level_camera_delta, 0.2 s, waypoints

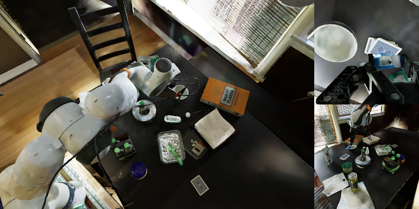R 30 894 573, 3 95 30, -99 -1 14, 47. Camera 1065, -1 89 45, 100 1 0

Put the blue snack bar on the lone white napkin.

R415495517511476504478
